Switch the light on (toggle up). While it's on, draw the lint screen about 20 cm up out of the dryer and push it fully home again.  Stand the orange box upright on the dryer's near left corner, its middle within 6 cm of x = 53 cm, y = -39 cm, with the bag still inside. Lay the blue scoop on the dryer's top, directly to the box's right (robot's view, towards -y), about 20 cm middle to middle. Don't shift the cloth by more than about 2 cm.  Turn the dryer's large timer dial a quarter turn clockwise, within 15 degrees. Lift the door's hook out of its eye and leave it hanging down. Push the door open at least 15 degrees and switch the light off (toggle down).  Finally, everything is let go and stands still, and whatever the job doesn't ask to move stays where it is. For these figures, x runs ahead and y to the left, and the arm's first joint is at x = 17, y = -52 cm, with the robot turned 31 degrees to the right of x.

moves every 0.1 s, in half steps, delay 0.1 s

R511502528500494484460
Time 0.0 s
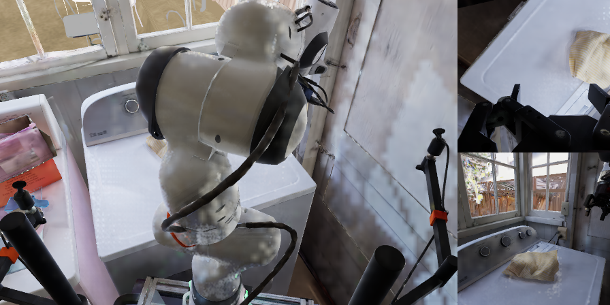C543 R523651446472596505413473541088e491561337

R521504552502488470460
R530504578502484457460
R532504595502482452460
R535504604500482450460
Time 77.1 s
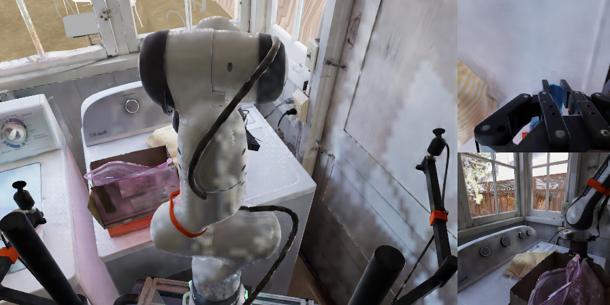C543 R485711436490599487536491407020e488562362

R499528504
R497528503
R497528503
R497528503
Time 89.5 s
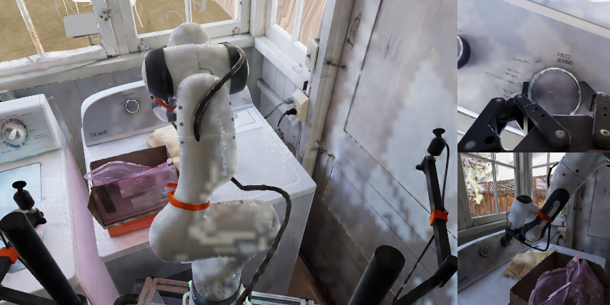C543 R436694535491580559418527450068e478589406

R495504493481524541490
R495502493481524541490
R495502493478524541490
R495502493478524541490
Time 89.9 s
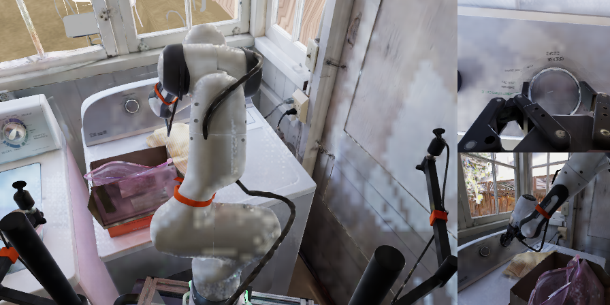C543 R435694535481582554408504461068e486590407

R495502493479524543490
R495502493479524543490
R494502495479524543490
R494502495479524543490
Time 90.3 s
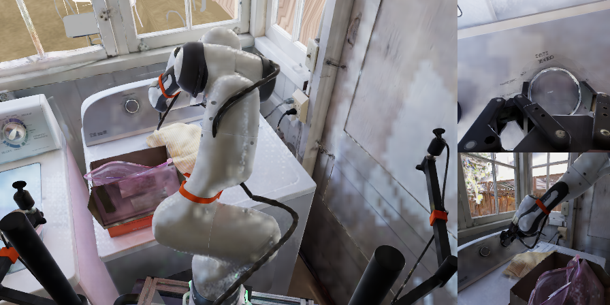C543 R435694534469581550405480475068e493593409

R494500495478524544490
R495500496479524546490
R495500496479524546490
R495500496479524546490
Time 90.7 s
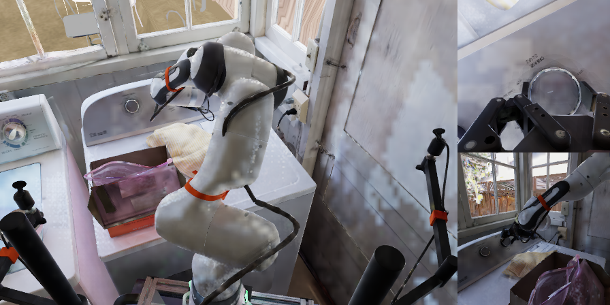C543 R434694534458577548410457491068e501596410

R495500496481524547490
R495500496481526547490
R495500496487518534490
R498500496493510520490
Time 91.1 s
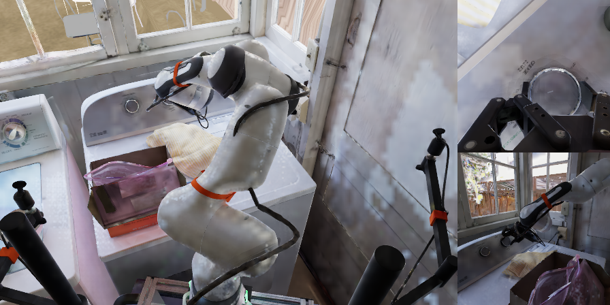C543 R434693534448572546421439507068e509600411

R498502496497504510490
R498502496499502507490
R498502496
R498502496
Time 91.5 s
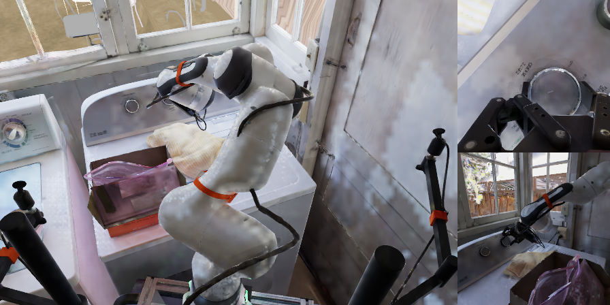C543 R433693534446570546425435511068e511602411

R498502496
R498502496
R498502496500500503520
R498502496500500503520
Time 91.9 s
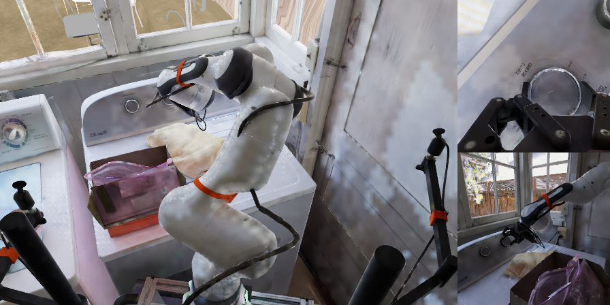C543 R433693534446570547425434511068e511602411

R498502496500500503521
R500500497500500503515
R500496497502500501505
R500492497
